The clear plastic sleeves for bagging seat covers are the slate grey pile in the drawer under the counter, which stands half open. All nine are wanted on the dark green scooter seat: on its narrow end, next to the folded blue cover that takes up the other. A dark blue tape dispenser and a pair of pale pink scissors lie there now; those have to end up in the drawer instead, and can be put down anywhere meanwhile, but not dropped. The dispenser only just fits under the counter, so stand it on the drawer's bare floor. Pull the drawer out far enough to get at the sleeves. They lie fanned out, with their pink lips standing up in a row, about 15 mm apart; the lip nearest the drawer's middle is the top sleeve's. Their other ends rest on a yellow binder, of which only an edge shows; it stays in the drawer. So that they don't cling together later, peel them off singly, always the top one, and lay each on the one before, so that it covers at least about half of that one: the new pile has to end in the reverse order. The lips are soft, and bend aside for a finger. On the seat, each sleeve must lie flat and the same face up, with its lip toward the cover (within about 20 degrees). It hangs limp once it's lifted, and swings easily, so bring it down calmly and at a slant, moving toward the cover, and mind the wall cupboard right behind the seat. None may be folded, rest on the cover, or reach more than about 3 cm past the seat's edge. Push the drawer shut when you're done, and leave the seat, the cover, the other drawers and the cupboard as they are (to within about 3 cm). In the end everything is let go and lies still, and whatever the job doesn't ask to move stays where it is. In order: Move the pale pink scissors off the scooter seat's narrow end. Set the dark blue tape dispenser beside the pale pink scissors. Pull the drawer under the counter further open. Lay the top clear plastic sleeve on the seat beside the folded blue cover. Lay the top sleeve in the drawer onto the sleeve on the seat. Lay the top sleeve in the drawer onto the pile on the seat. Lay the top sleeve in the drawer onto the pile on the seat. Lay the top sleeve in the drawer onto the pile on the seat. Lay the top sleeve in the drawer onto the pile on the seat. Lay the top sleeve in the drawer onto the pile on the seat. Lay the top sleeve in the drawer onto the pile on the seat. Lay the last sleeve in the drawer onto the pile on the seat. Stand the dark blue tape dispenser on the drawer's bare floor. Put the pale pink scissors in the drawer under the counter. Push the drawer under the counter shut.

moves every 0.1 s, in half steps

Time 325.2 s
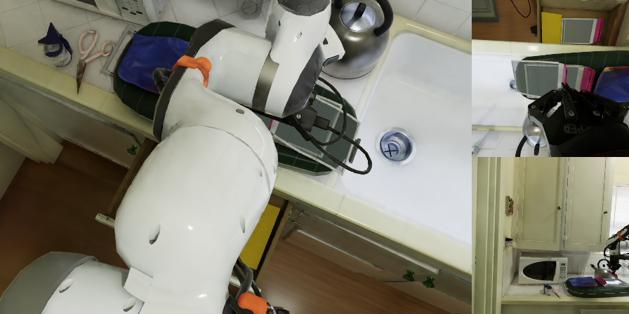C574 R520709336500600499406501535003e482592235

R441548549
R445546544
R453540542
R458536539
R460532538
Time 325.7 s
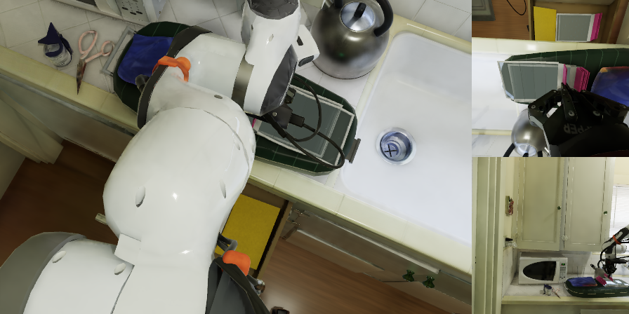C574 R512717339501600499406501535003e480594240

R463526536
R466522534
R470520532
R473518532
R473518532
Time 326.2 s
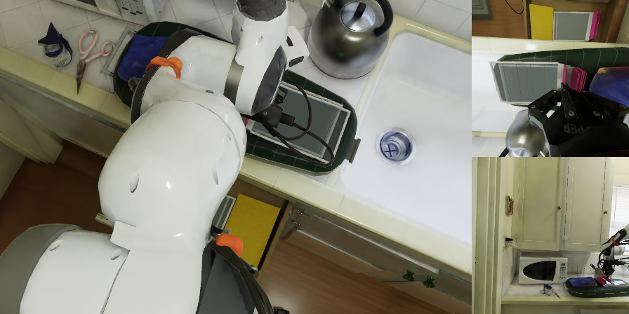C574 R508720341501600499406501535003e479595242

R473518532
R476516530
R479512528
R482510529
R484506528
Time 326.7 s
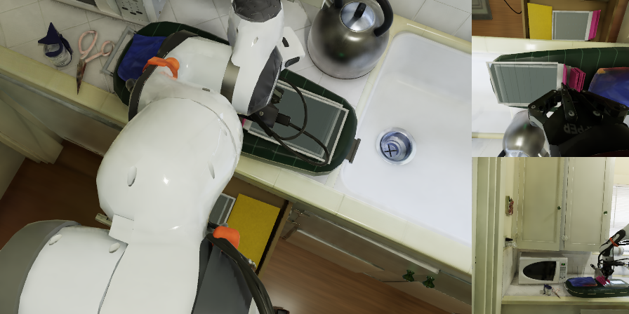C574 R507722341501600499406501535003e479596243

R484506528
R484506528
R487506526
R493504520
R500502512
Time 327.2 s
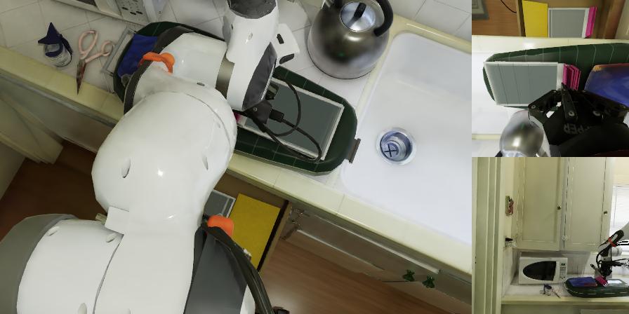C574 R504722345500600500407500537003e478596245

R506500506
R507498500
R506498499
R505498497
R502498496
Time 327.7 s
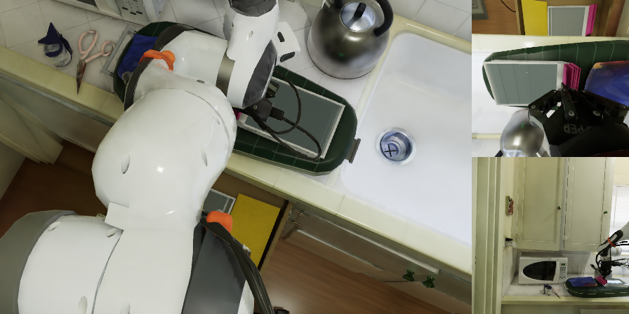C574 R505722346500600500407500538003e477597246

R501500495
R501500495
R500500496
R500500496
R500500496
R500500496
R500500496
R500500496
R500498496498498501522
R500498496498498501522
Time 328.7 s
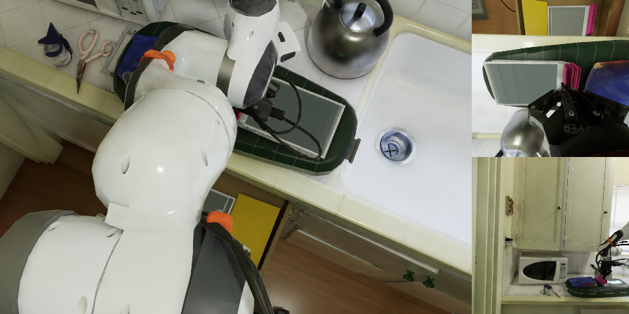C574 R505722346500600500407500538009e477597245

R498478492498498501520
R494460490498498501511
R471448475
R451440459499498498500
R441444451
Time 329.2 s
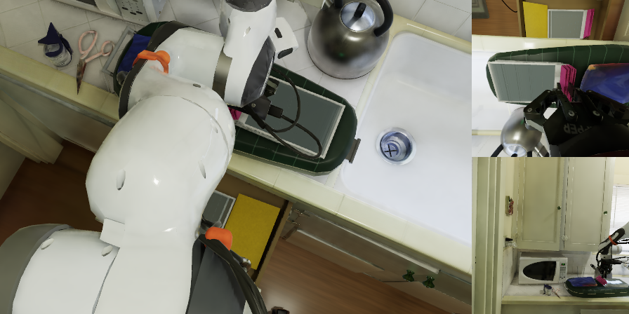C574 R502717344500600501407500535025e478595241

R430464439
R424482433500502496500
R419496429500504496500
R435500445501504495500
R434502451504504495500
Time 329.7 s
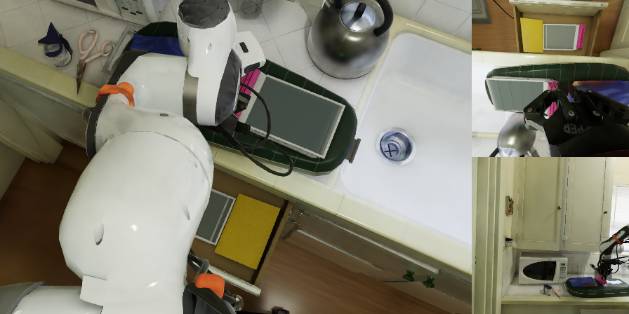C574 R489715334502600499406502535025e477591231

R434502451504504495500
R426504446504502495500
R441500458504502495500
R438500458506502494500
R436500454506504494500
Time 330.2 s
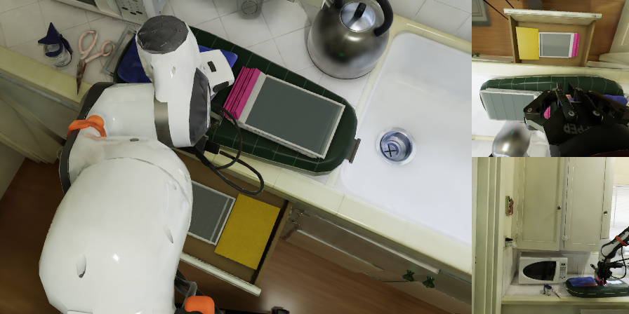C574 R477718326504600500406504534025e477589225

R427502450506504494500
R441500458504504495500
R441502458506502494500
R440506457506502494500
R430512453506504494500
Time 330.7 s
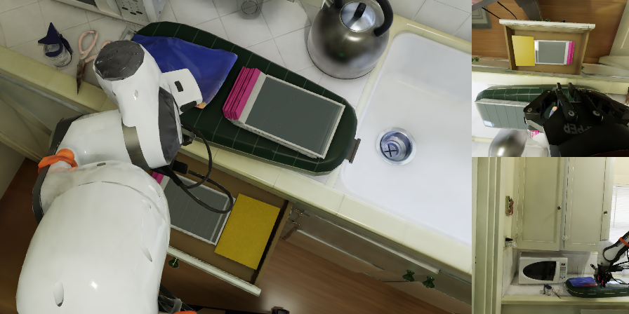C574 R464720318506600500406506534025e476588221

R443508462507504496500
R445518462507504496500
R448528463506502494500
R443540459506502494500
R454532469504502495500
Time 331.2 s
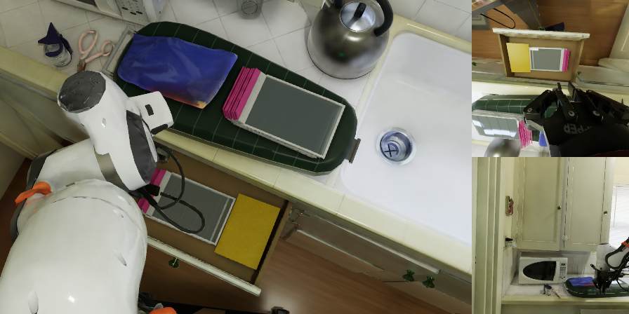C574 R453726310508600502406507533025e475588220

R457546474503504498500
R464562482501504502500
R464578482
R471568487499504503500
R474576492500504504500
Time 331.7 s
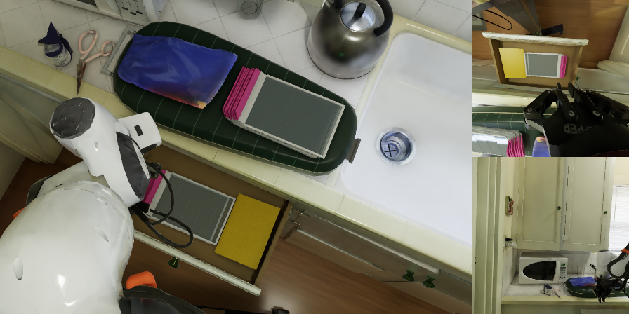C574 R448736305507600502406506532025e471589225

R479582496500506504500
R481594495500506507500
R482578497499506505500
R485582497499504505500
R487586501499502505500
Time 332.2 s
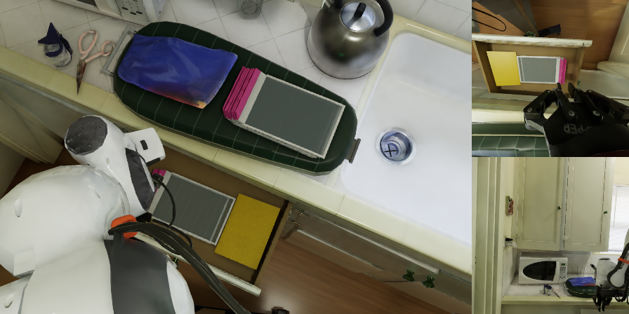C574 R446750303504600502406504534025e465594237

R489596504497502506500
R490580506
R492586510499500505500
R489590513499500505500
R489586513499500505500
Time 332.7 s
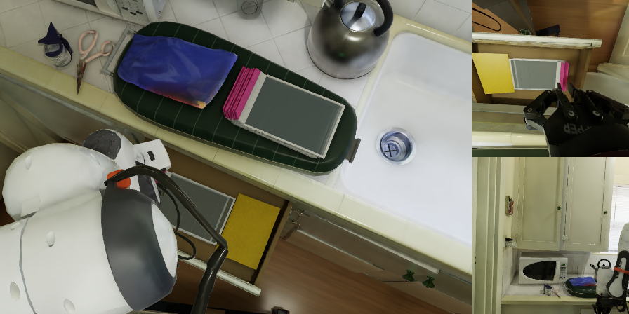C574 R446764301502600501406502534025e461601249

R489592513
R489590513
R488584514
R487564513
R487554513
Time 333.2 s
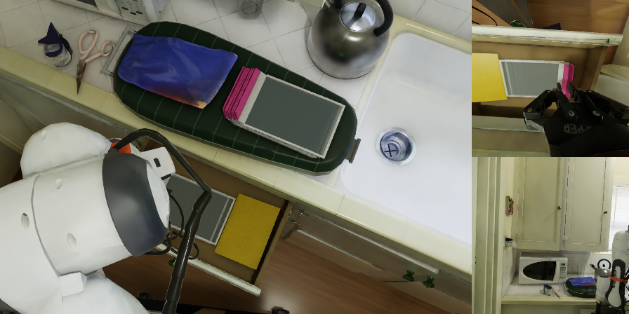C574 R446777301502600500406502534025e457611260

R488546514
R487542513
R487538513
R487536510
R487534510
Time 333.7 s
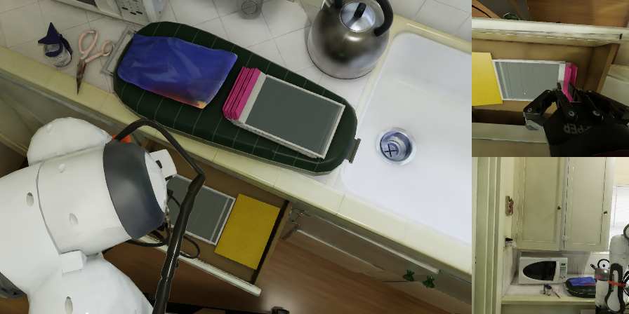C574 R446783301502600500406502533025e455616265

R487532510
R487530510
R487528510
R486522508
R486516508
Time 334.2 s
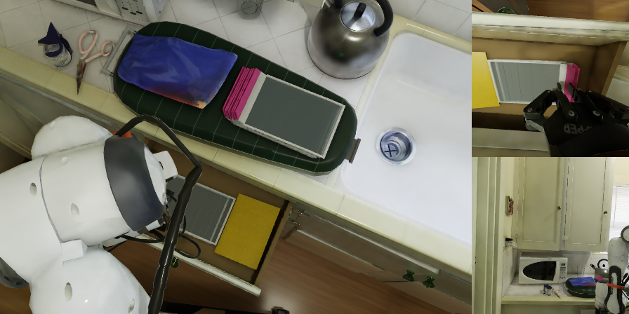C574 R446786302502600500406502533025e454619267

R486512508
R486510508
R486508508
R490508506
R494506506
